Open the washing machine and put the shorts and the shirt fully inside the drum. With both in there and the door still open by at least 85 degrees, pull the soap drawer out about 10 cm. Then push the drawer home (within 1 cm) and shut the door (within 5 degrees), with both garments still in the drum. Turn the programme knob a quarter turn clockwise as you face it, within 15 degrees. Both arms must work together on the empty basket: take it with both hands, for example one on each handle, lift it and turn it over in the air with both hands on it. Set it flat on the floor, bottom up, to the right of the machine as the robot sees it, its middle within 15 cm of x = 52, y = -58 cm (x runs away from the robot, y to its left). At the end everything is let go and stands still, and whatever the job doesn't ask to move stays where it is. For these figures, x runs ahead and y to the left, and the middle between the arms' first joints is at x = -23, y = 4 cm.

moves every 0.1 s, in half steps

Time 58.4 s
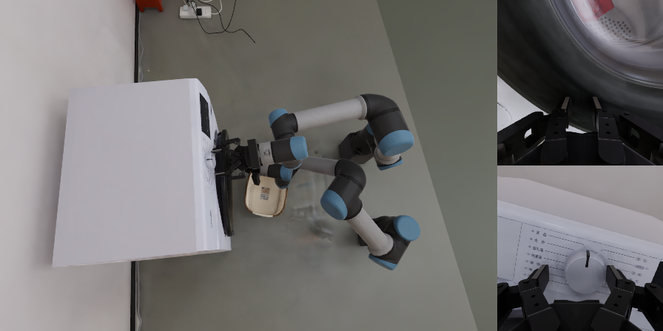C573 R470724325403523489484479597068 L478842362406524526482404523025

R500496492438512492500
R500496492438512492500
R500496494438512492500
R500496494438512492500
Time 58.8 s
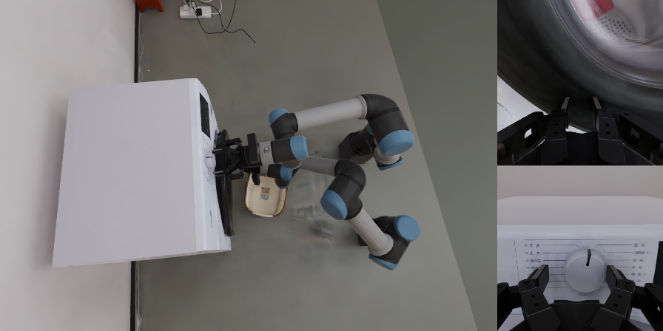C573 R470724325403523489490505599068 L478842362406524526482404523025

R500496494438512492500
R498496494438512492500
R498496494438512494500
R498494494438512494500
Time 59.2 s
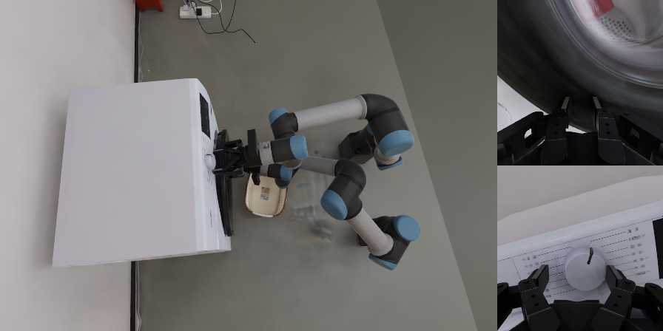C573 R470723325403523489497530595068 L478842362406524526482404523025

R498496494454508494500
R500496494468504497500
R500496494482502497500
R500494494490500500500
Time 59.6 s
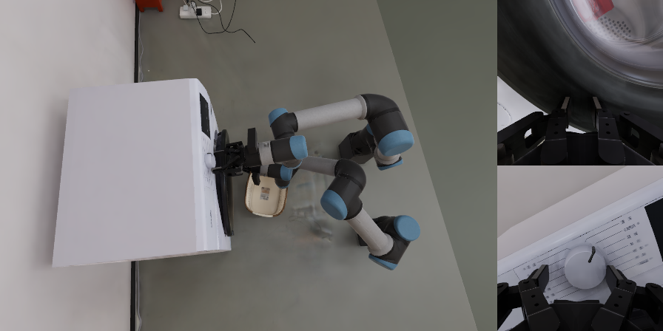C573 R470724325403523489501545589068 L478842362406524526482404523025

R500500500500500500500
R500500500500500500500
R502500502
hold
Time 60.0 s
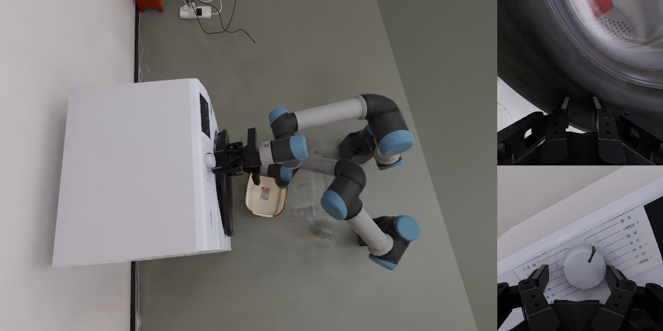C573 R470724325403523489501545589068 L478842362406524526482404523025

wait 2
R502496500
R502496500
R502494502
R502496502
R502496502
R500496502
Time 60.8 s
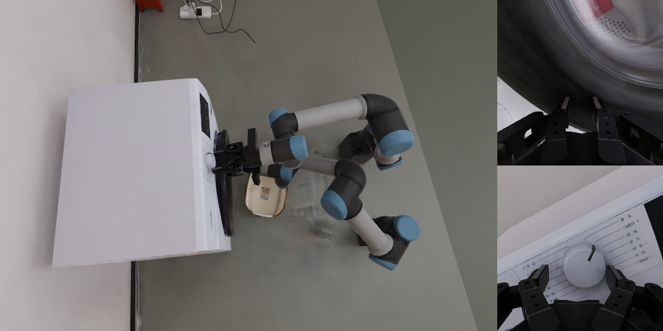C573 R470724325403523489501545589068 L478842362406524526482404523025

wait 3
L504498498
L508496498
R500500504500500500511 L518492493
R500502504500500500511 L528488489
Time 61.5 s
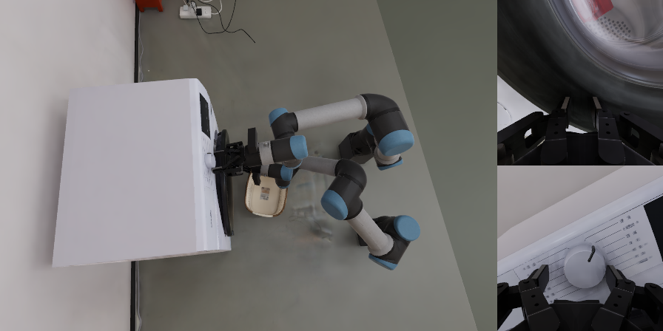C573 R470724325403523489501545589068 L479842362406524526482404523025

R518498507500500500517 L543484480500504500500
R536494507500500500517 L553482470500508500500
R569494517496500496511 L564482454500514498500
R595498528494498494506 L572482441502520498500
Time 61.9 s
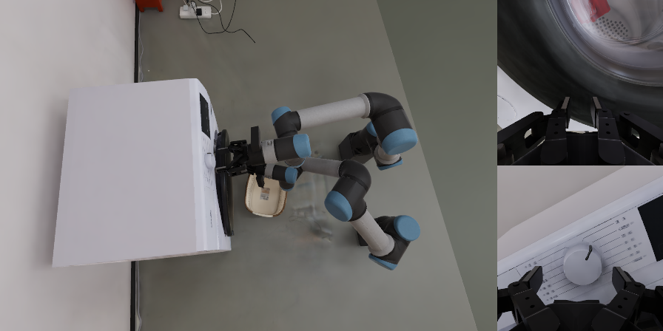C573 R474723327403523489501546589083 L485840359407524528482404523025

R606524556485494483487 L573486423502528498500
R609550582475492475484 L573490409502534498500
R600586616463488463467 L572498395502540498500
R593616642454486454467 L570504383502546500500
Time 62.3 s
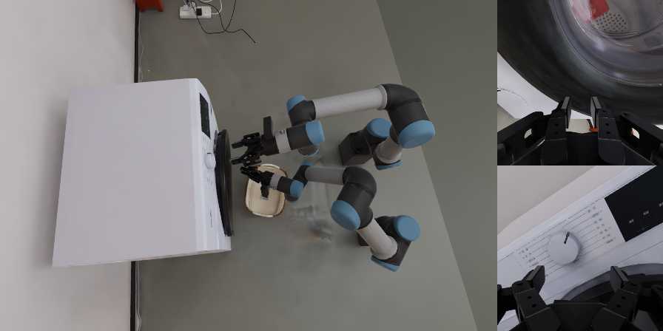C573 R486727336406531484503553585073 L493838349412525541484404525025

R586638655450484450460 L567510370504554498500
R584652661448482446466 L565514360504558498500
R584664653452482448464 L565516354504562498500
R587672645456482450473 L566516350504564498500
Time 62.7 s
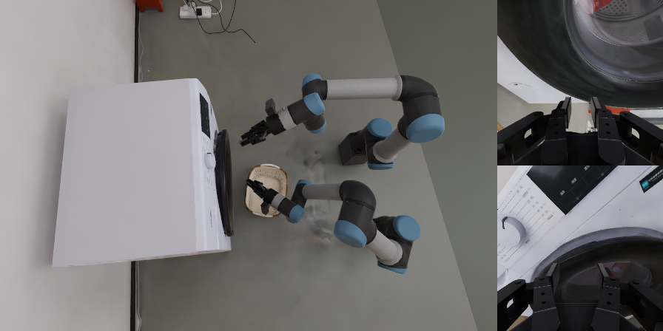C573 R496744355416545469510568573040 L500840334424525561490404526025

R589684629464482455481 L566518348504564498500
R592692617472480459490 L566522346504564498500
R594702604479480463500 L564528348504562498500
R597708592485478467500 L564532350504560498500
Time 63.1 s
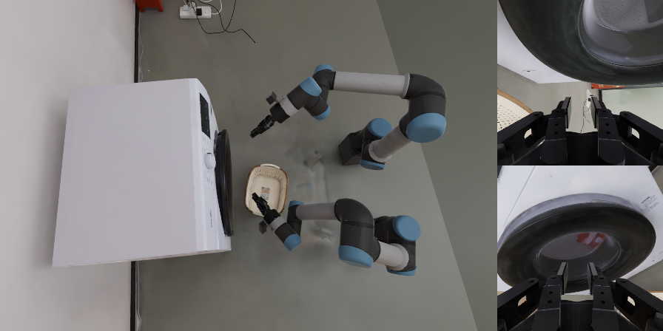C573 R506766370428554457517574565025 L508842316443524579496404527025

R597712586487478469500 L561542356506554498500
R597716580489478470500 L559552362506550498500
R599718578491478472500 L557564372506542498500
R599718578491478472500 L555576380504536498500
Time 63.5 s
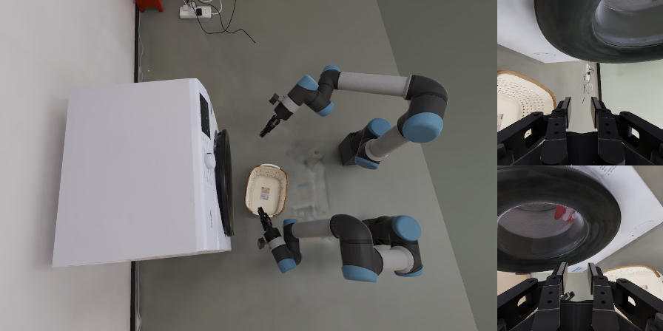C573 R517792380440561449520574564026 L515847300462524589502404526025

R595718570487476473500 L552588392504528498500
R590720563483474477500 L548596404504522498500
R580724549473472483500 L541604421502516498500
R571728537462468487500 L536608437502510498500
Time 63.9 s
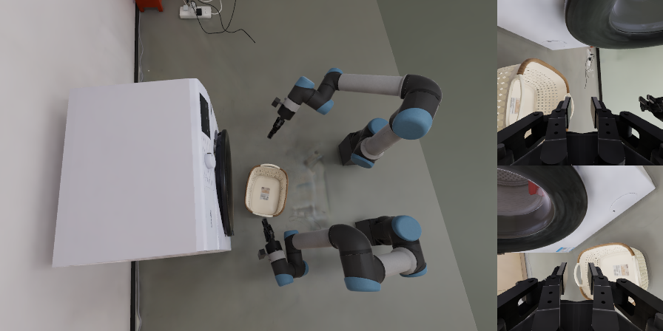C573 R527818389452563439520576562026 L521857288472523593504403525025

R557732516448464494500 L530608457502506498500
R546734502436460500500 L523604471
R535730485430460505500 L517596487
R527726475426460509500 L510588498
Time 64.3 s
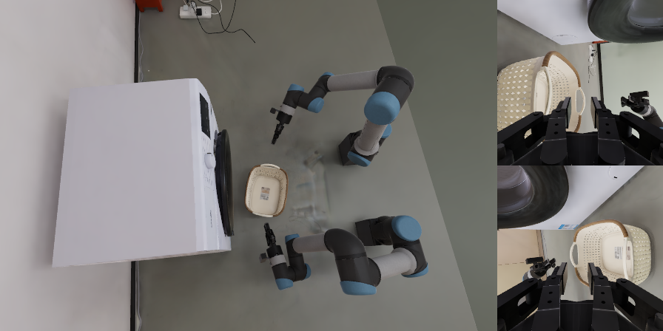C573 R533846390465547419512588545026 L524869285474522594505403524025

R517710471432466509500 L504578506
R511696466440472510500 L500568512
R505666468456482506500 L497558516
R503642468470488505500 L497550516
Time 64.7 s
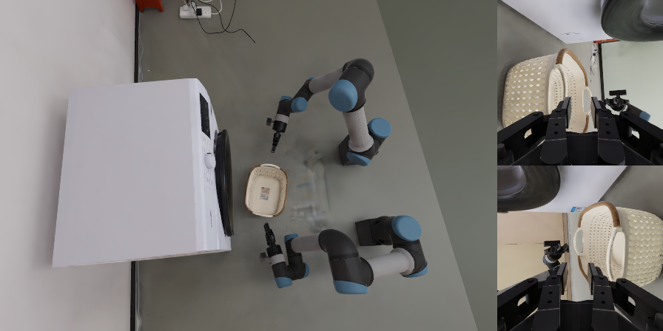C573 R534869387475523406504597523026 L524876286473522594505403524025

R501608472482494503500 L497540514
R501580476490496502500 L498532510
R501552482 L498524506
R503532486 L500516504
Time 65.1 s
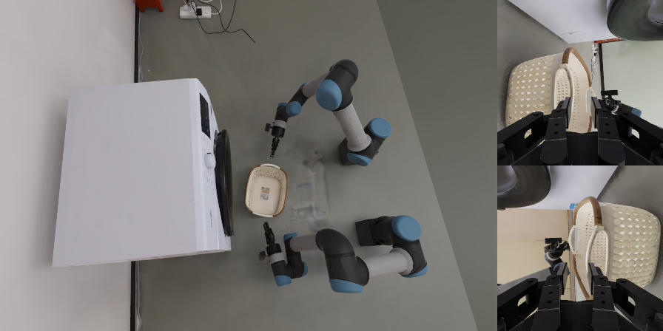C573 R534879384476517404502598517026 L523879287473522594505403524025

R502518490 L500512502
R502510492 L500510502
R502508492 L500510502
R502506492 L500508502
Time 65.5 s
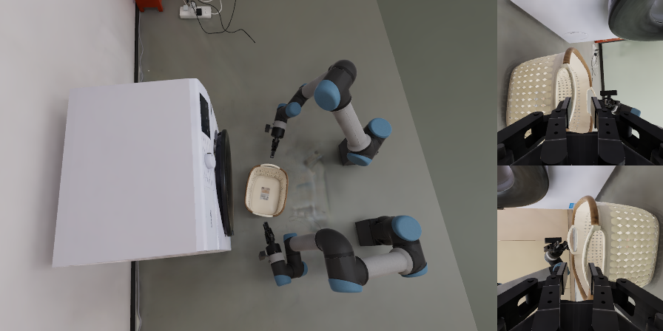C573 R534880384476517404502599517026 L523880287474522594504403524025

R502504494 L502506500
R502504496
R500502498
hold
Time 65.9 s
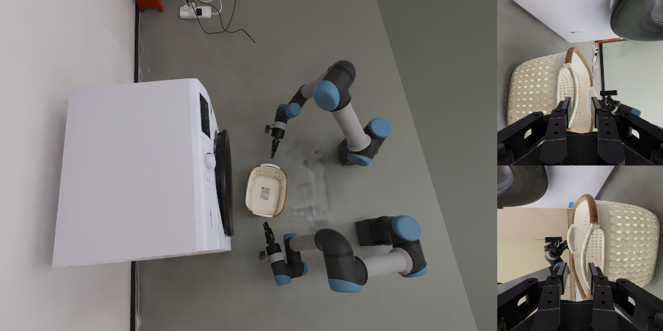C573 R534881383477517404503599517026 L523881287474522594504403524025

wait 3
R498500496 L498500504
R498502490 L496502510
R495508476 L491506524
R493512464 L487512538
R492514450 L484516551
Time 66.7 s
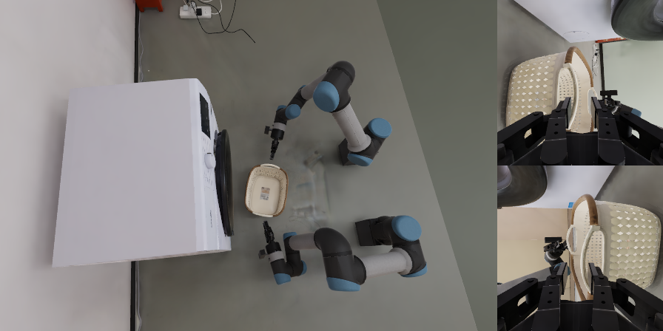C573 R534882381477517404502599517026 L523882289474522594504403524025

R490516442 L482518559
R490514438 L482516563
R490514438 L482516563
R492512450 L484514551
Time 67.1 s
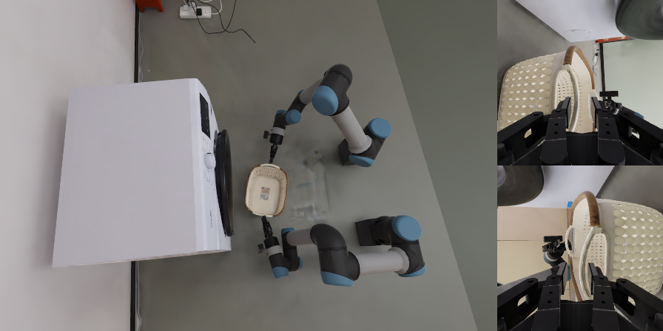C573 R532883375477517404502598517026 L521883296474522594504403524025

R495510464 L489512538
R499508476 L491508524
R501506486 L495506514
R502504492500500498474 L496504508500500500475
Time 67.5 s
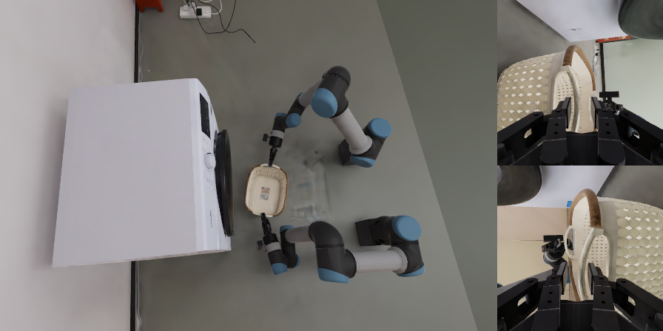C573 R531884371477517404502598517026 L520885300474522594504403524025

R502504496500500498474 L498502504500500500475
R504502496500500498474 L498502504500500500475
R504502498
R504500498500500498483 L500500502500500500487
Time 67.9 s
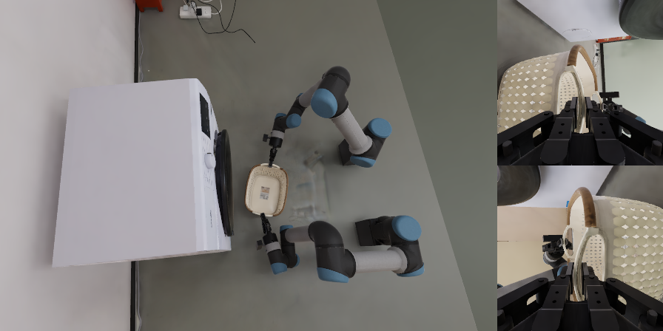C573 R531884371477517404503598517009 L520885300473522594504403524009

R502500498500500500491 L500500502500500500491
R502500500500500500491 L500498502500500500491
R502500500500500500491 L500498502500500500491
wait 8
R502496502 L504496502
R502492502 L506492500
R506482506500498500491 L514482503500498500491
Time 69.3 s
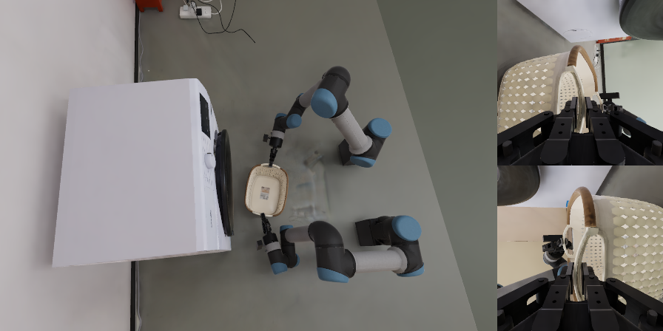C573 R532885370477517404503598517009 L520885300473523594504403524009

R508472512500496500491 L518472507
R507458524500494496491 L521456517502494496491
R505446536498494492491 L523444527502494492491
R496436552499496484491 L518432543505490482491
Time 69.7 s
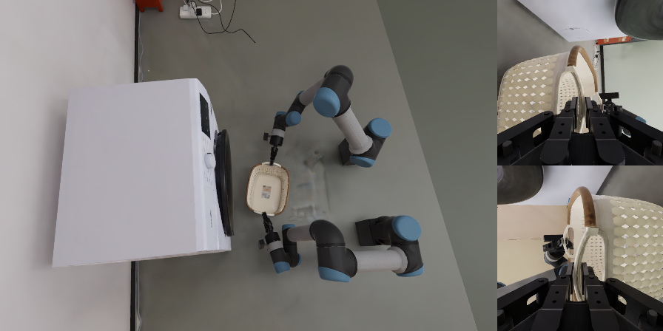C573 R533881372479517404505598517009 L522882302472523593501403524009

R492428564497498478491 L516426557507490474491
R483426579495500468491 L509424570511488462491
R477426591493502460491 L503424582516486455491
R468428603492506450491 L494426596518486445491
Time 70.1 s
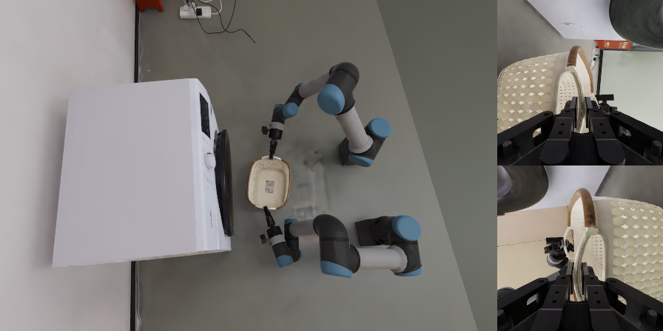C573 R532873380482518403518597514009 L523874309470523593486403520009

R462430613492508444491 L488428606520484437491
R453434624490512434491 L478434615523484427491
R447440630491514428491 L469438623525484421491
R441450640489520420491 L459448633527486413491
